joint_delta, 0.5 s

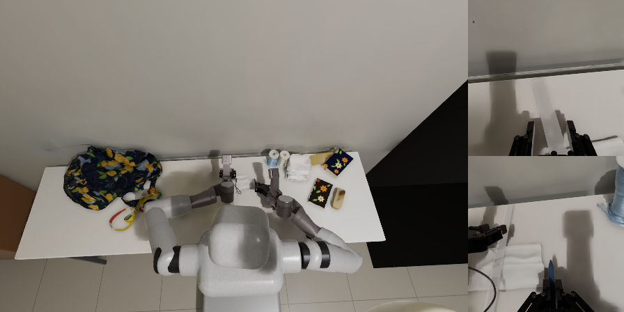R joints -3 46 -34 -121 71 25 -32, 403 -109 46, 67 40 -62, 21 -91 -36, 7. L joints -52 26 86 -99 -94 8 72, 491 46 38, 73 -4 -68, -6 -100 0, 43. Camera -98 1 1309, 47 1 -88, -3 -100 -2

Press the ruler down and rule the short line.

R528546426543303459588493 L400405627579387318579501
